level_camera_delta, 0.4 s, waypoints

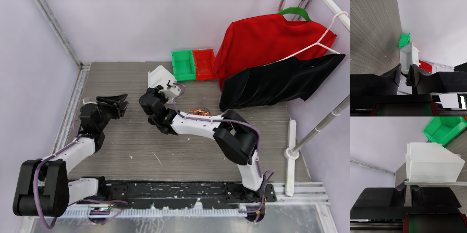R -114 673 516, -5 18 98, 67 74 -11, 10. L -229 688 478, 24 25 94, 3 -97 25, 36. Camera 854, -1 87 49, 100 1 0

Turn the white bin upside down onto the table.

R508557469500502449490 L479481507504493501501
